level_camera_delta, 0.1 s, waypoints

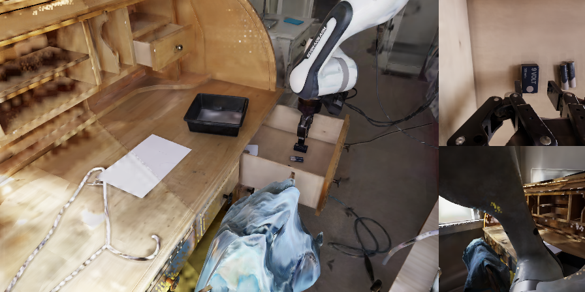R 286 626 875, 0 100 1, -44 1 -90, 39. Camera 525, 0 60 80, 100 0 0

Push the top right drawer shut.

R508425478499501499499
